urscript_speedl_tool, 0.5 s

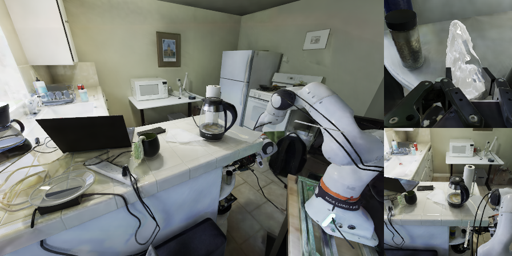R 304 729 896, -88 45 -17, -19 1 98, 46. Camera 771, 1 42 91, 100 -1 0

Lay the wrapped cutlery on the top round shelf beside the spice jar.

speedl(in_tool([-0.001, 0.000, 0.002, 0.00, 0.00, 0.00]), a=5)
rq_move(239)
